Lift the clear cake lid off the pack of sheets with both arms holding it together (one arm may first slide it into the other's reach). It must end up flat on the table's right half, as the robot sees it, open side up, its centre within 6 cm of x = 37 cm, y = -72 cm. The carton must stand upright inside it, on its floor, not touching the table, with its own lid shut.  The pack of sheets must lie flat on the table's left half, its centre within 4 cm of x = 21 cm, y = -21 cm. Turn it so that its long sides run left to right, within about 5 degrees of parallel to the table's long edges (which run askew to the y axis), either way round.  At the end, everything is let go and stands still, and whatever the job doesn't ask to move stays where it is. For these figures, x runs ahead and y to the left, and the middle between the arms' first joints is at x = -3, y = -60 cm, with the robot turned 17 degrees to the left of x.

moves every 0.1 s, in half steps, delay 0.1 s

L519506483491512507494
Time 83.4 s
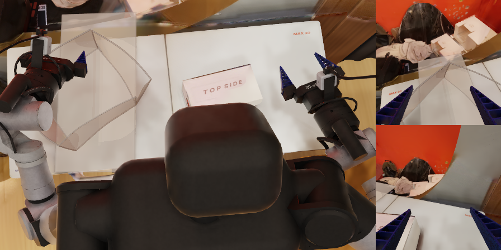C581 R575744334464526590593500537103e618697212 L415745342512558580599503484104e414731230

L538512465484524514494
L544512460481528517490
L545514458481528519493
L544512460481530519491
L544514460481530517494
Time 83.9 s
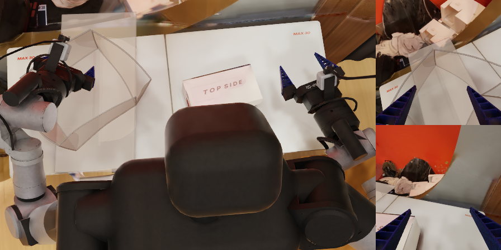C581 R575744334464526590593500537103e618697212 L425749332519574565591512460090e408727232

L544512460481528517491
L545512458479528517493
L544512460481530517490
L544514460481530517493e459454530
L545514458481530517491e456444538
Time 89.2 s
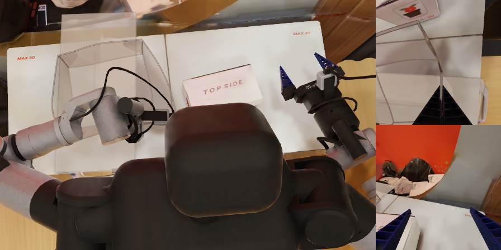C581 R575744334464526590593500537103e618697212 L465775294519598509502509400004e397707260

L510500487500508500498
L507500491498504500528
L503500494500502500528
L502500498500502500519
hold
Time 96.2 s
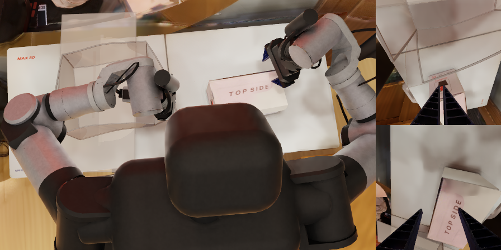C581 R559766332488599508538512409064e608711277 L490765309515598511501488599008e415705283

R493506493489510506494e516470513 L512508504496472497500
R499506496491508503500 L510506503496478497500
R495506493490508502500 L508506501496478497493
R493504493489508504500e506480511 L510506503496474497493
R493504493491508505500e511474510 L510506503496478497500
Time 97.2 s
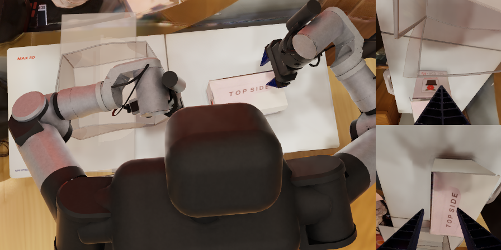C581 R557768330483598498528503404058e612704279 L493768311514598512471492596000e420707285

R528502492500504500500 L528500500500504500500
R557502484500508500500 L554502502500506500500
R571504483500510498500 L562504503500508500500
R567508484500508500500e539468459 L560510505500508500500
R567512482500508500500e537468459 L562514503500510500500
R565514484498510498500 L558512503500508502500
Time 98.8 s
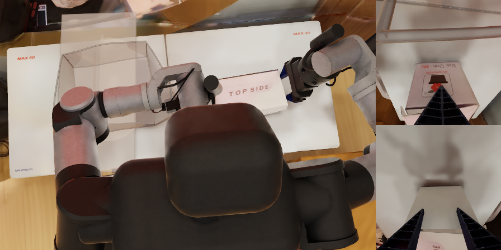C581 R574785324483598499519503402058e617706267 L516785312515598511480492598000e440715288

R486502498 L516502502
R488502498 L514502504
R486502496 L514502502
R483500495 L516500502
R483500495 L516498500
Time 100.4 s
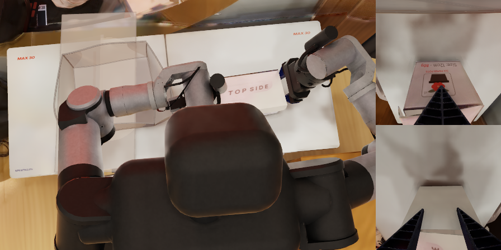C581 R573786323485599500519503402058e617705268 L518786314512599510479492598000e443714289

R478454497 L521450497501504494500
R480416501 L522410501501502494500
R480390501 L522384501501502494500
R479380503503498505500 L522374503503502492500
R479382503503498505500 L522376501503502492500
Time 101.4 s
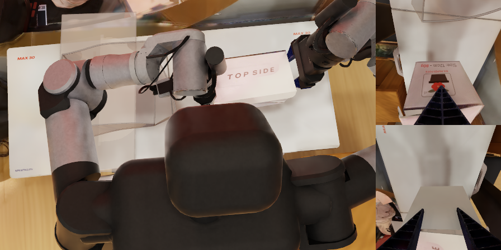C581 R563740323486599499517502401058e620686278 L508740314512599509480494598000e436691298

R407484498501496506500 L449476500503504492500
R409494498501498506500e467494546 L450488498501502494500e428466481
R436494498e481480530 L476488498501502494500e447454488
R438494499 L478490501501504492500
R421496498 L460492498501504492500
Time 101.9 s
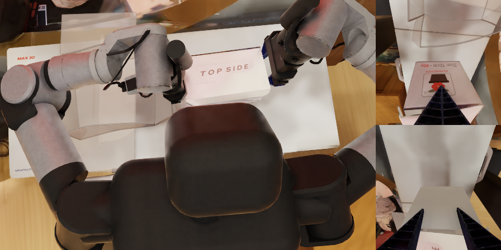C581 R547738323485599500517502401058e613682289 L492738314512599509481494598000e419684294

R411496501 L450492498501502492500
R438496499e473486530 L478492499501504492500e459474478
R439496499e473480528 L478492501501504492500e461470476
R423496500 L461492502503504494500
R411496501501500506500 L449494500501502494500
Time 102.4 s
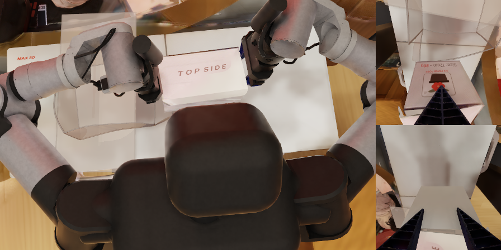C581 R531738323485599500517503402058e604682298 L476738314512599509481494598000e406680285

R439496499 L478492501501502492500
R439496499e464486527 L478492501501502492500
R423496500e449484533 L461492502501504492500
R411496501 L449494502501502494500
R437496501 L475494502501502494500
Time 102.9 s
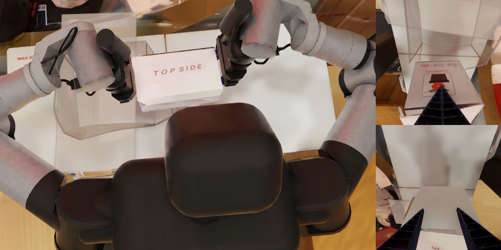C581 R516738323485599500517502401058e592681305 L461738315512599508482494598000e396677274

R437494501 L475494502501502492500
R423494500499502504500 L461492504503502492500
R413496499e434486524 L451492505501500492500
R439496501e457482516 L477494503501502492500
R437494501 L475494502501502492500
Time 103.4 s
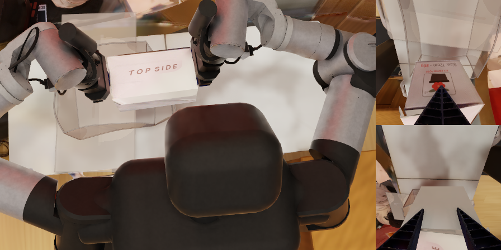C581 R502738323485599500516502401058e578680311 L447738315512599508482494598000e389672263

R423496498 L461494502501504494500
R411494501 L449494504501500494500
R437494501 L475494504501500492500
R437494501 L475494506501500494500
R423496500501502504500 L459496506503502494500
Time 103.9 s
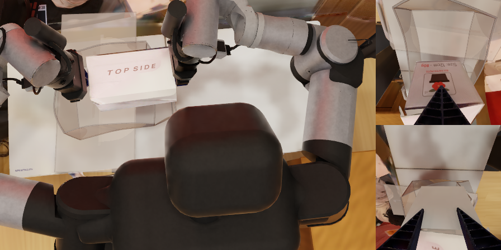C581 R488738323485599499516502401058e565679313 L433738315513599507484495599000e386668255

R415496499 L453496505503502494500
R437494501 L475494504501502492500
R445494502 L483494504501500492500
R445496502 L483496504501500494500
R449496500501500506500 L485496504501502494500e497504491
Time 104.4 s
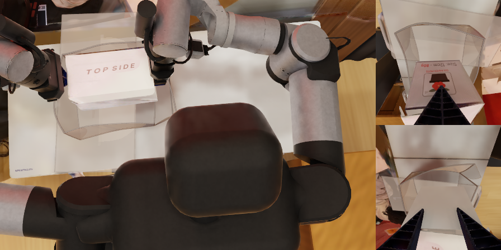C581 R475738323486599500515502401058e553678313 L420738315512599508484494599000e385664249

R458494500501502506500 L493496503501502494500
R462494498 L500496502501502494500
R466496499 L504496501499502494500
R469494501e482486497 L506496501501502494500
R472494500e484486498 L508496501501502494500
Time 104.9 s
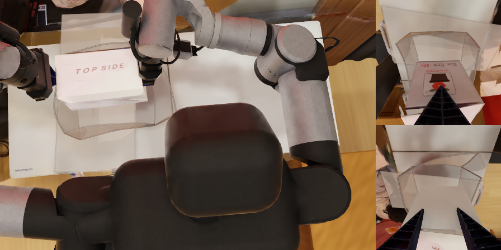C581 R469738323485599500514502401058e547677312 L414738316512599508484494599000e384663248

R472494500 L510496502501502492500
R472496498 L510496502501502492500
R472496500 L510496503501500494500
R476496500 L514494504
R480494499 L518496503501502494500
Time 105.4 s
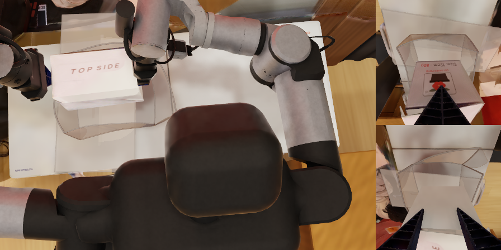C581 R467738323485599500514502401058e545676311 L412738316513599508483494598000e384663247

R484494500 L520496501501504494500
R484494498 L520496501501502494500
R484494498 L520496501501502494500
R484494500 L522496501501502494500
R484496500 L522496501501502494500
R484496500 L522496501501502494500
R486524500 L522526501501502494500
R486554500 L522556501501502494500
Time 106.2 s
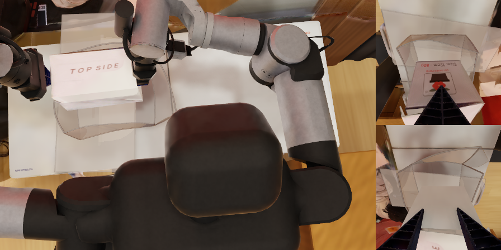C581 R466740324485599501514503401058e544677311 L411739316513599509483493598000e384664247

R489562494 L527564498499504494500
R489562494 L525562498499504494500
R486566496 L524568500499502494500
R484560496 L523564497499502494500
R484558496 L522562499501502494500
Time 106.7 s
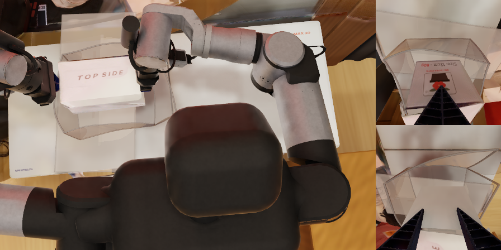C581 R467757324485599500514503401058e545686310 L411757316513599508484494599000e384672249

R484564496 L522568501501502494500
R487560494 L525564498499502494500
R486560496 L524562500499502494500
R484560498 L524562502501502494500
R487554494 L524558500501500494500
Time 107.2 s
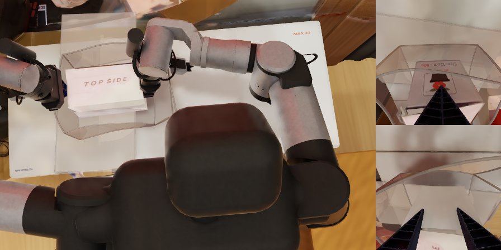C581 R467774324485599501514503401058e544693308 L411773316513599508485494599000e385681250

R484530496 L524536500499500494500e506538501
R484520496 L524526500499502494500e506532501
R484520498 L522524503501502494500
R484522496 L522526501501502494500
R484518496 L522522501501502494500
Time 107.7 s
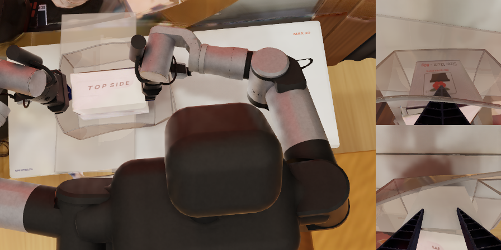C581 R467782324485599500514503401058e543697306 L411781316513599508485494599000e386687251

R484510496e492496499 L522514501501502494500
R490502497e499490504 L516506500501500494500
R496494499 L512502500
R500494500 L508500499
R502496498 L502498500
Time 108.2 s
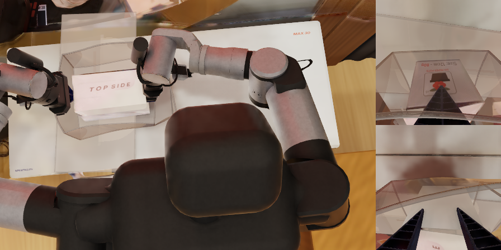C581 R468784324484599501514503401058e544697306 L412783315515599508485495599000e386689251

R504498499 L494498501
R506498499 L490500500
R506500499 L490500500
L494500501
L496500501
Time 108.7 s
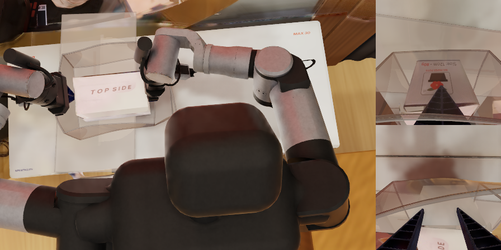C581 R468783324483598501515503401058e546696307 L411783315516598508485495599000e386687250

hold
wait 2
R504454501 L494454501
R508408501 L492408501
R503394505504494501500 L491394503502506502514
R504404503504488501500 L496406499502512502506
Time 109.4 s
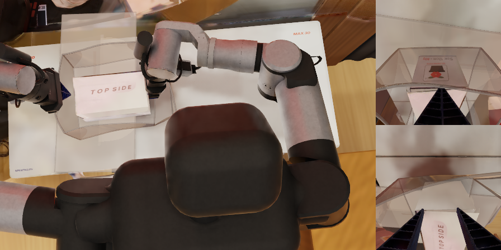C581 R470770324483599501515503401058e549691309 L409769315516598508485495599004e384681249

R506442503506478501500 L496444499504524503500
R509476505510468502500 L494476501507534505500
R512494500508466501495 L494494497505534505506
R512498502508466501495 L494496497505534505507
R510502502508464501500 L494498497505534505508
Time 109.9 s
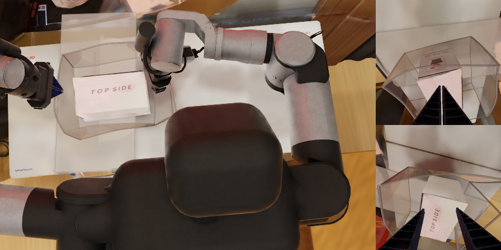C581 R472762325481598503541511410054e553686311 L408761315515599509514489598008e384675248

R512504502508464501500 L492498499505534505505
R512504502510466502500 L492500497505534505506e500510498
R512504502510466500500e512512498 L492500499505534505500
R512506502510466500500e510514498 L496502497505536505506
R508504501508466501500 L494502497505534505500
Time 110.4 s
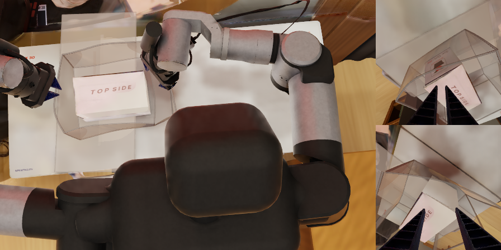C581 R475763326479598505569518430054e556687312 L406761315513599510546485588018e384676247

R510502503508466501500 L494502497505534505506
R510502503508466501500 L494502497505536505500
R512504502508466501500 L494502497505536505506
R512506502508466501500 L494500499505534505505
R512506502508466501495 L494500499507534505506
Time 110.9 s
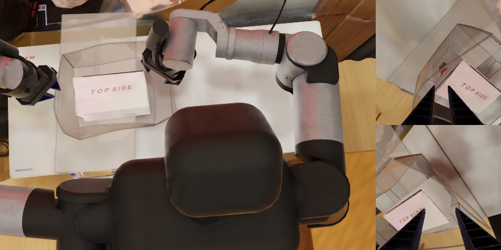C581 R478763327476597506587524458054e559687312 L404761314512599510573484567027e384676247

R512504500510466502495 L494500499507534505500
R512504502510466500500 L494502497505534505506
R512506502508464499500 L494500497505536505505
R510504503508466501500 L494500497505536505507
R512504504508468501500 L494500499505534505500
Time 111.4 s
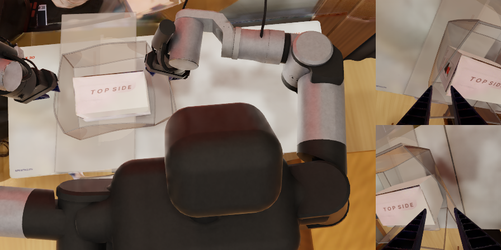C581 R481764328473596506596528491049e562687312 L402761314512599512591485538037e383675246

R512506502508466501500 L494502499507534505506
R512506502510464502500e512512498 L494500499507536505500
R512504502510466500500e512512498 L494500497505536505506e499506494
R510502502508466501500 L494500499505534505500e499506494
R506500503504480501500 L500502498502518502500
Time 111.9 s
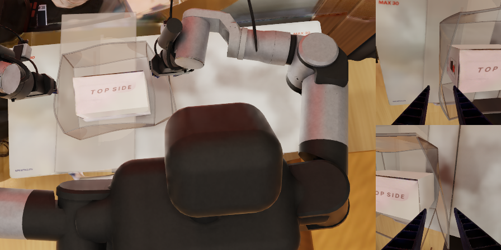C581 R484765328470595505593527525049e565688311 L400761314511598514599488506046e383674245

L502502498
L504502499
L504502499
L504502499
hold
hold
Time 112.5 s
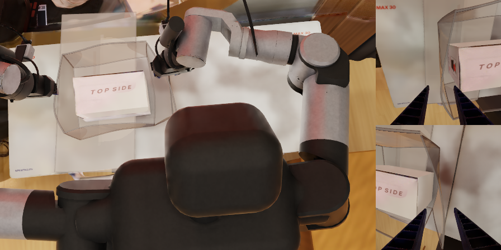C581 R484765329470595505592527527049e565689311 L400762314511598514599488504046e383676245

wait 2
R492528501500500500483 L504530503500500500487
R484556502500500500483 L509558505500502500487
R486572500500502500478 L511570506500500498480
R487570504500502500486 L508566511502500500486
R494542501500500498473 L503540507500500500473
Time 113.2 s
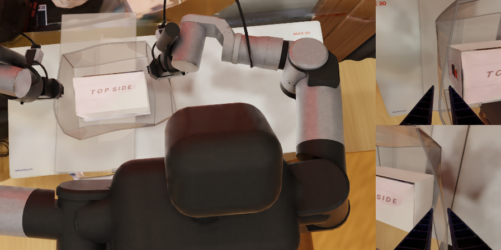C581 R480777329469595505592528527020e561693310 L402775315511598514599489503022e384682246

R500516500500500498479 L502510502500498500479
R502502502500500500493 L495498503502498500492
L504498503
L504496503
L504496503
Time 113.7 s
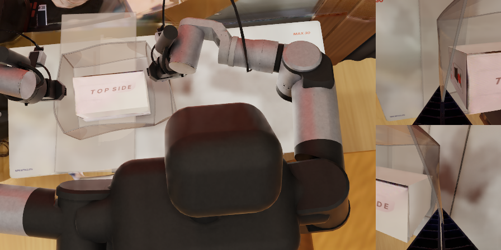C581 R480779329470595505592527527004e561694310 L402777315510598514599489504003e384684247

R504458501 L510454503
R510414502 L514410504
R535430507 L539426512502502500498
R560468505502502500497e563494497 L563464512
R569486498e566504492 L572484507500504498499
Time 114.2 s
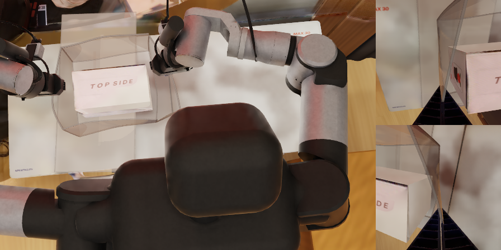C581 R487767330470595505592528526004e568689310 L409764316510598514599489504003e384680248

R567492500 L571490509e509530522
R570500503 L573498509500504500499e512540528
R573504501500502500497 L575500509
R573504501 L575500509
R571502501 L576500507500504498499
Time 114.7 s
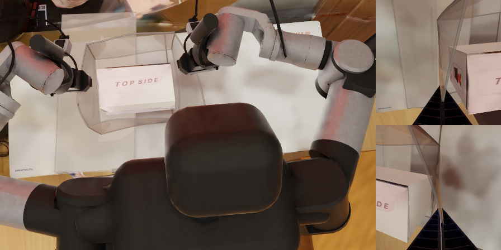C581 R505766330470595506593528525004e585688307 L427763318510598514599489502003e388687255

R570502503500502500497 L574500507
R570502503 L573498509
R573502501500502500497 L575500509500504498499
R573502501e551500467 L575500509
R573504501498502500497e548500465 L576500507
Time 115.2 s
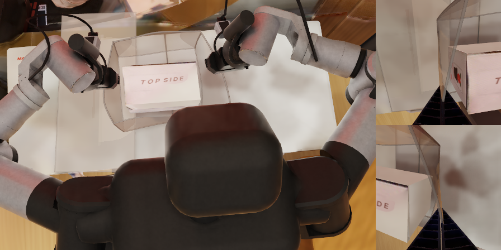C581 R524766331470595507593528524004e600686300 L445763320511598514599488500003e394695266

R570504503 L574500507500504500498
R570502503500504500497 L573498511
R573502501 L575498511
R573502501 L575500509
R570502503500502498497 L573500509500502498498
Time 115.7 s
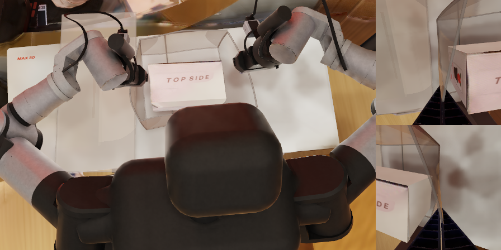C581 R543766332470595507593528522004e611683291 L464764322511598513599489498003e405700277

R570502503 L573500511
R572504503500504500497 L575500511502502500498e550496544
R572504503 L575500511e550490544
R572502503 L575500511500504498499
R572502503e521494469 L575500511
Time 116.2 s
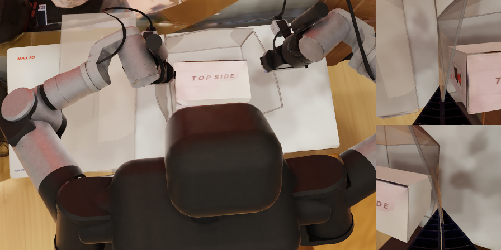C581 R561767333470595507594528521004e618678283 L482764324511598513599489496003e418701287

R572502503500504500496e519496470 L573500511
R570504503 L573498511
R572502503 L575498511502502500498e560484531
R572502503500504500496 L575500511e560480529
R572504503 L573502513
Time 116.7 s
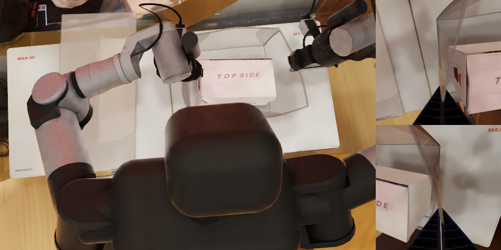C581 R580767333470595508594528519004e622675276 L501764326511598513599489495003e433700294

R572506503 L573504511500502498498
R568506504498504500496 L571502511
R542504502 L545500509
R524522500 L527518508
R518536499 L521532505
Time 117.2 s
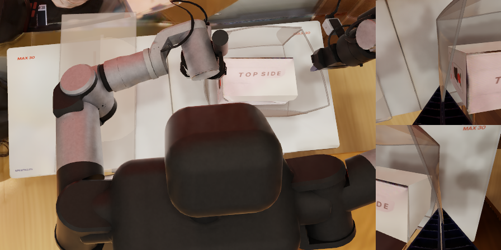C581 R593769335470595508594528518004e624675274 L514766328512598513599489493003e446700297

R515538496 L518534501e514504500
R512530498 L516528502e512500502
R510524500 L514520504
R509520497 L512516504
R505512497 L508510503
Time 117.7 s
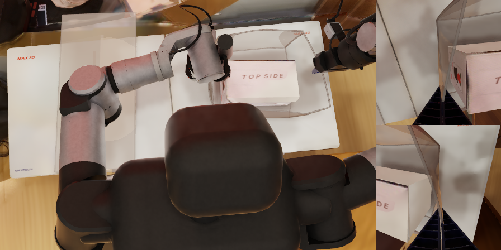C581 R596776335470595508594528517004e623679275 L517773328512598513599489493003e449701297

R503512496 L506508501
R500514498 L506510503
R502516498 L506514503
R502516498 L506514501
R501516496 L504512501
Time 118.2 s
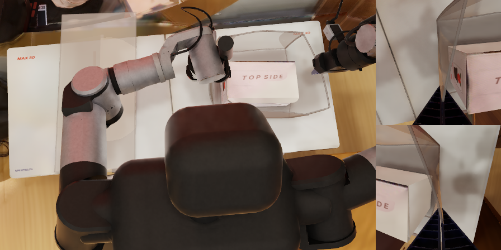C581 R596778335470595508594528517004e623680275 L517776328512598513599489494003e450702297

R501512496 L504508501
R501506496 L504502501
R500504498 L506500503e501490504
R502504498 L506500503e501490504
L504498503
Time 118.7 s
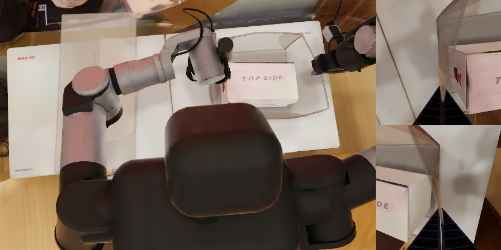C581 R596779334470595508594528517004e622681275 L517777328512598513599489493003e450702297

L504498503
L504498503
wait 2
R498502498500500498522 L502498502500500500524
R498502498500500498523 L502498502500500500524
R499502496500500500515 L498502500500500500517
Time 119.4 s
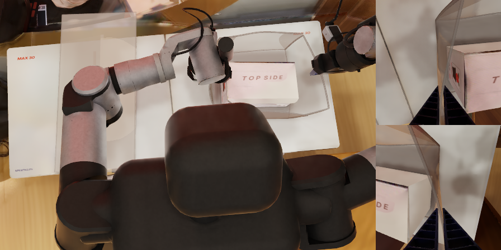C581 R596780334471595508595528517023e622681275 L519776328513598513599488493023e450701297

L492506499
L492504499
L494502501
L496502499
R512458498 L491456495
R527416494 L486410488
